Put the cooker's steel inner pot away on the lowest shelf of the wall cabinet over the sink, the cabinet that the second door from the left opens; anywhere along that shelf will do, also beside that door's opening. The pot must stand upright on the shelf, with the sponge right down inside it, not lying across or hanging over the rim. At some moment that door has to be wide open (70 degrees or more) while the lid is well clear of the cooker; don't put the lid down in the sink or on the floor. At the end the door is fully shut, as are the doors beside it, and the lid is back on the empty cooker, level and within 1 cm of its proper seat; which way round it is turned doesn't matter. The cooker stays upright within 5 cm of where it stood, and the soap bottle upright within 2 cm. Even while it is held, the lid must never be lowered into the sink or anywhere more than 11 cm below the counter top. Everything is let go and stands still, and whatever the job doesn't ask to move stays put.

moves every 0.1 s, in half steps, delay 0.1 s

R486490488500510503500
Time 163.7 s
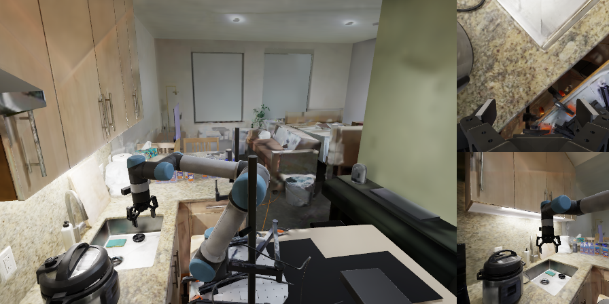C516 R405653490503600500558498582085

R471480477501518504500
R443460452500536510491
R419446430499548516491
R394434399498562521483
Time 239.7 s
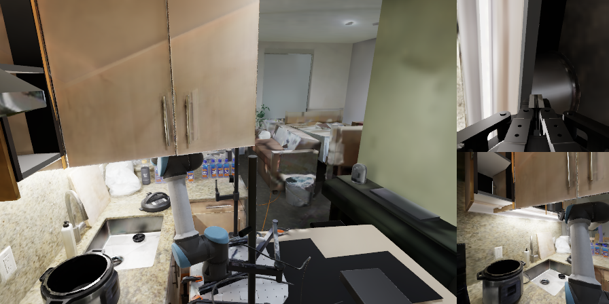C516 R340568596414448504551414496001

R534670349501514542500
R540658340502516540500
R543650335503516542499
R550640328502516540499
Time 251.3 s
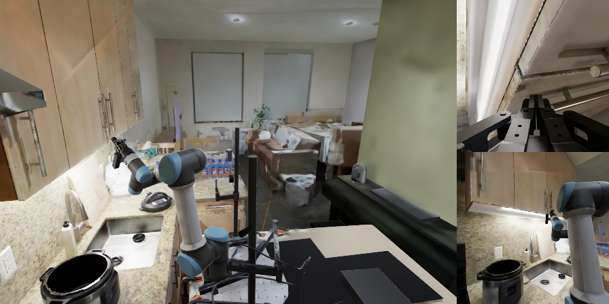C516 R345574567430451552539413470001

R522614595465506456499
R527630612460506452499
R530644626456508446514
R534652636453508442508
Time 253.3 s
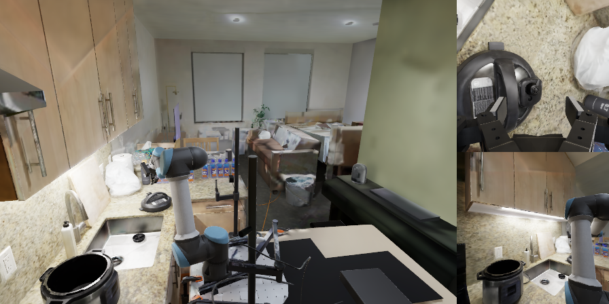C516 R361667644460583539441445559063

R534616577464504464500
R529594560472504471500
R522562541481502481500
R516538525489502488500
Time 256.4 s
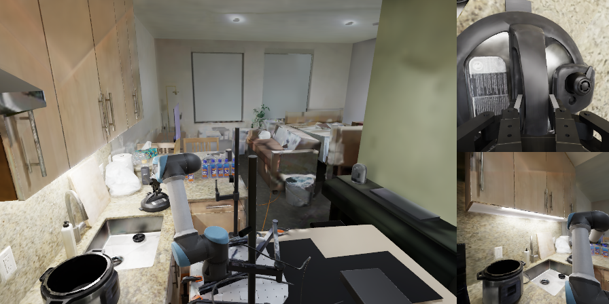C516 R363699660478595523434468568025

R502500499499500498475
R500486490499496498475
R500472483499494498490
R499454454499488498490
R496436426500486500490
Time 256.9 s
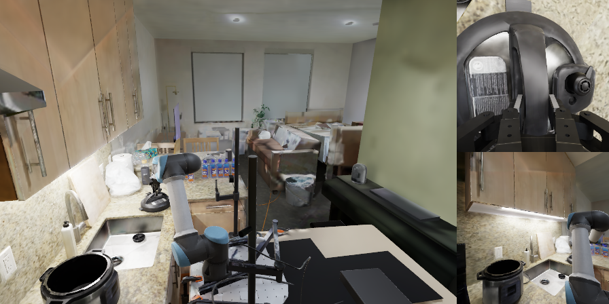C516 R363699659478595522433469568025

R493422389501482502490
R491414361501480502490
R489412332501478502490
R488412313501476502490
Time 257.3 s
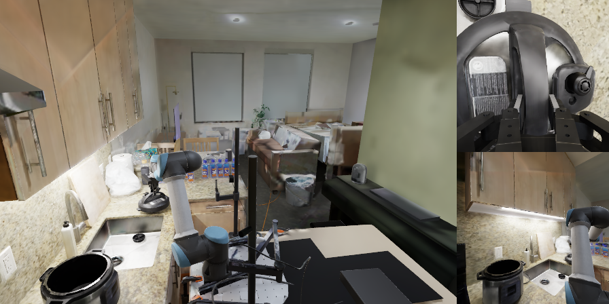C516 R362693647477595520429470564025

R489414298501476502490
R489416291501476502490
R490416285501476502490
R491416284503476500490
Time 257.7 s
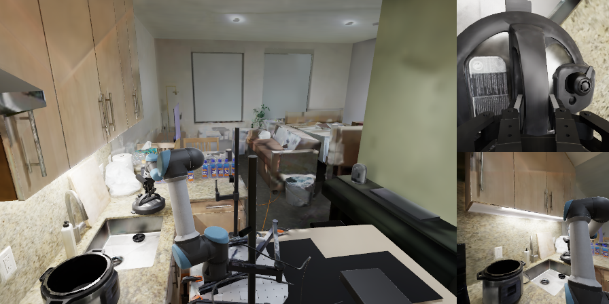C516 R361684624476595517423470556025

R493414283503474500490
R493414283503474500490
R496412283501474502490
R496412283501474502490
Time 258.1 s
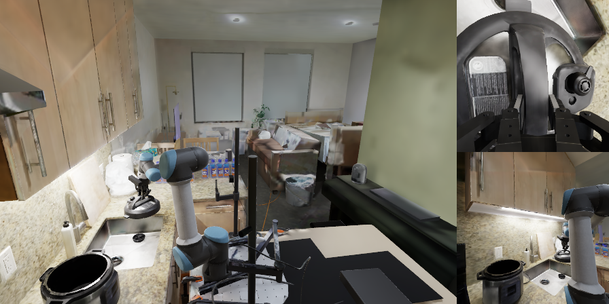C516 R359676598474595515418470548025

R497410285501472502490
R497410285501472502490
R500408285501472502490
R500408285501472502490
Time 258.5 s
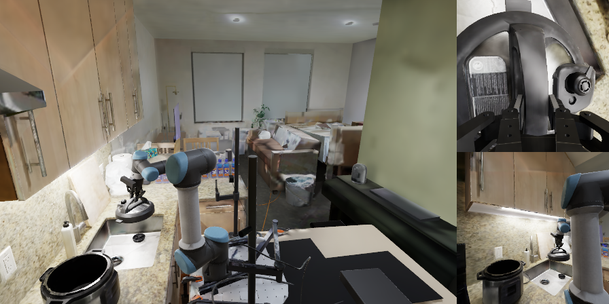C516 R359666572473595512413470539025

R500408285501474502490
R500408285501474502490
R501410284502474503490
R501412284502474503490
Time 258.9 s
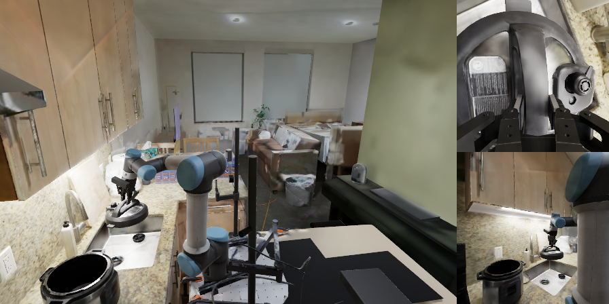C516 R358657546472596509409470529025

R500416282502474503490
R500418282502474503490
R499426281501474502490
R498434279500474503490
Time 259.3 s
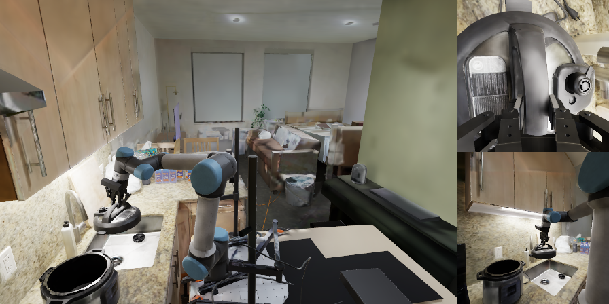C516 R358648520471596506406470518025

R495446276500474503490
R496456273501474504490
R495468276501472504490
R494480277501472504490
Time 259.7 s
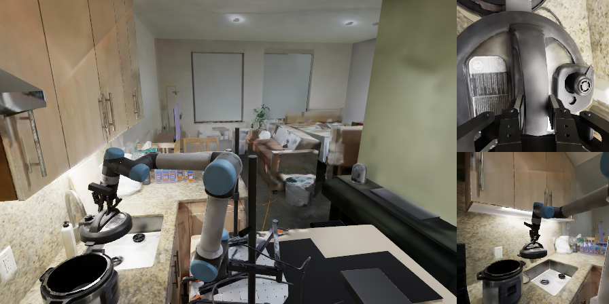C516 R357643493470596502405470508025

R495488289500474503490
R493494300500476503490
R494498319500478503490
R494498331500480503490
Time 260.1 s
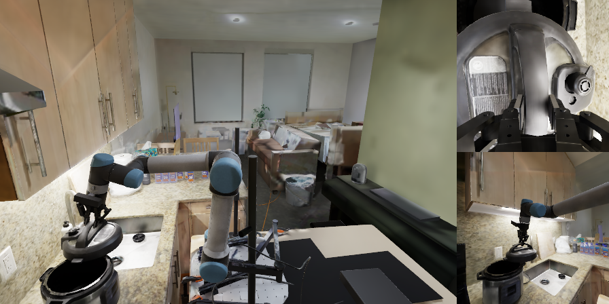C516 R357643467470595499405470498025

R494498349500482503490
R493496361500484503490
R495494385500486503490
R494492403500488503490
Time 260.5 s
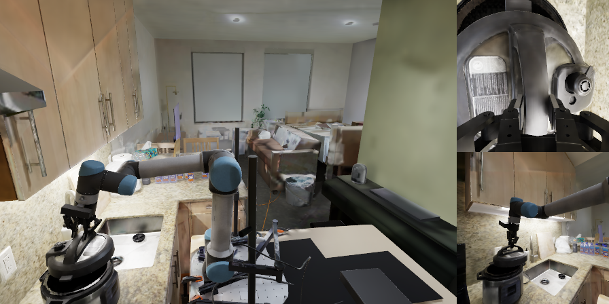C516 R356644448471595497405470490025

R496490434500492503490
R497490458
R496488478
R496488491
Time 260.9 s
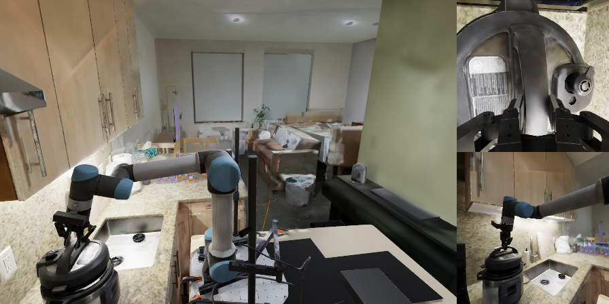C516 R356645439471596496405470486025

R496486495
R496486498
R497488500
R497490500
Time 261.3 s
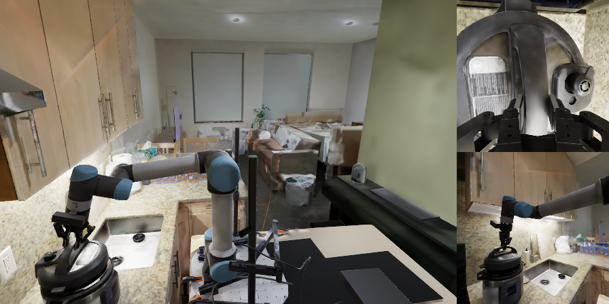C516 R356644438470595495406470486025

R498494501
R498496501
hold
hold
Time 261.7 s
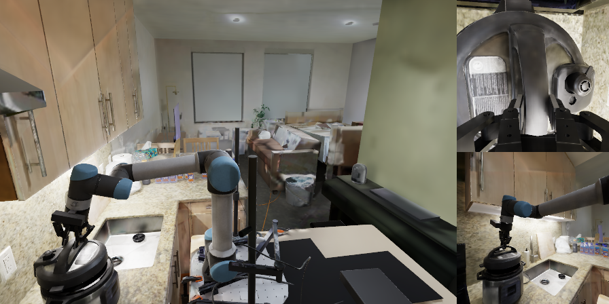C516 R355643438469595495406469486025

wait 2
R500510500503500500490
R500520500504500499490
R500526500
R502532499
R502534499
R500534497
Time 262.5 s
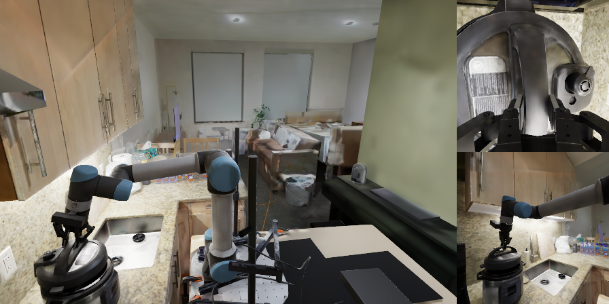C516 R355644438469595497406469486025

R500528497
R502524496
R503518498
R503516498
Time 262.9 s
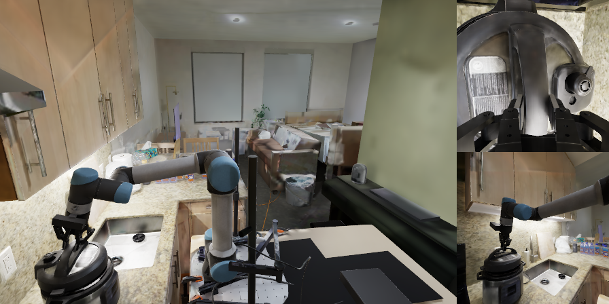C516 R355647438469595497406469486025

R502514499
R502512499
R502510499
R502508499
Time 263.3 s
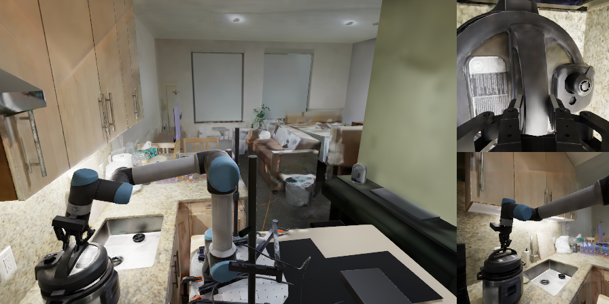C516 R355648438469595497406469486025

R502504499
hold
hold
hold
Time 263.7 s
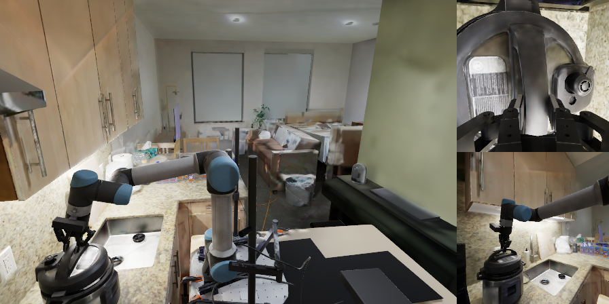C516 R355649438470595497406470485025

hold
R500498500500500500534
R500498500500500500534
R500498500500500500534
R500496500500500500534
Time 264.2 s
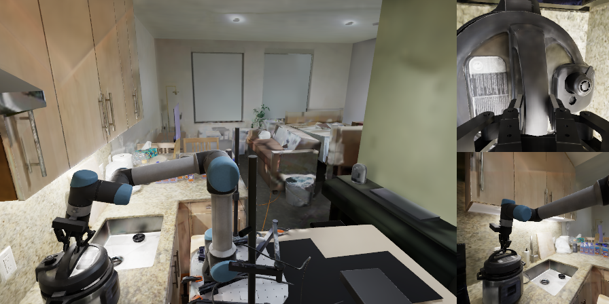C516 R356649438470595497406470485030

R508472501500500500526
R517446503500500500511
R537426507500500500506
R555412512500500500506
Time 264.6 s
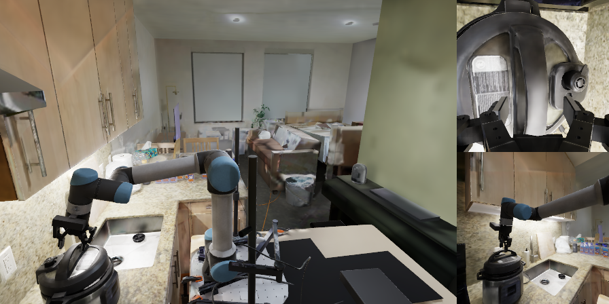C516 R356646438470595497406470485059

R585412522500500500519
R611416530500500500519
R611430533500500500520
R604444531500500500519
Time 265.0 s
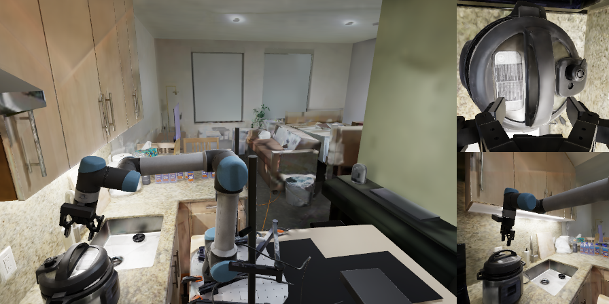C516 R365635440470595497406470485072

R574464523502500499507
R549480516502500499506
R527492510
R515500507
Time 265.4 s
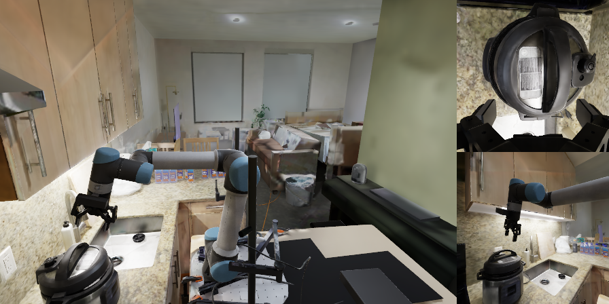C516 R375629443469595497406469485085

R508504504
R504504502
R501504502
R501504502
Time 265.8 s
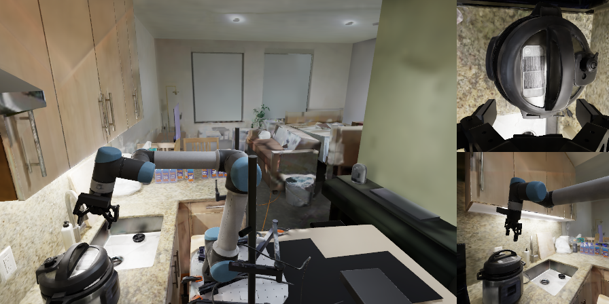C516 R376629443470595498406470485084

hold
hold
hold
hold
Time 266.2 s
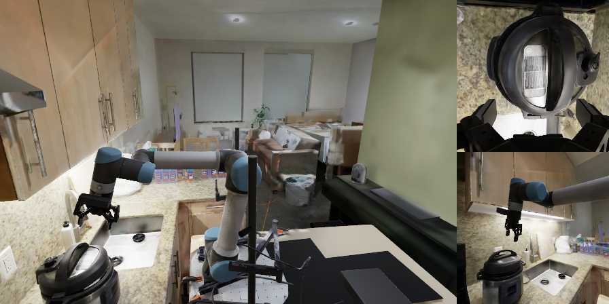C516 R376630443470595498406470485084

hold
hold
hold
hold
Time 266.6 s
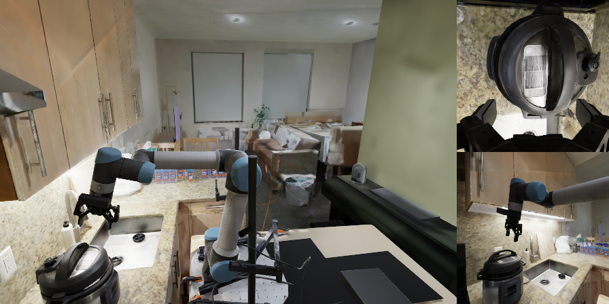C516 R376630443470595498406470485084

hold
hold
hold
hold
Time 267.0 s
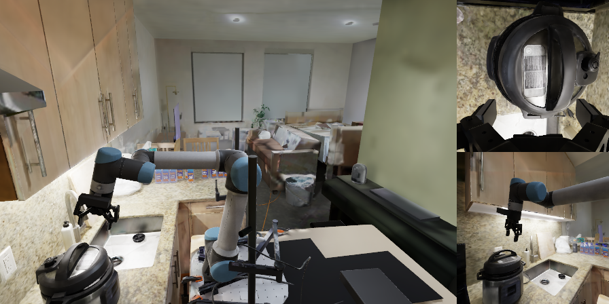C516 R376630443470595498406470485084

hold
hold
hold
hold
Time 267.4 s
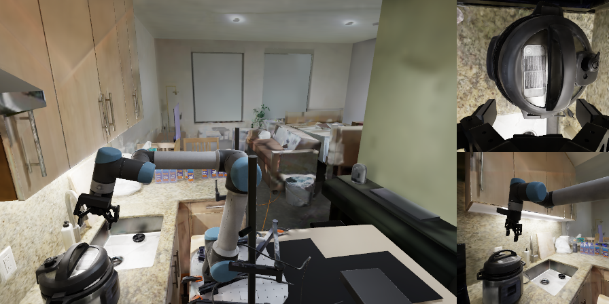C516 R376630443470595498406470485084

done
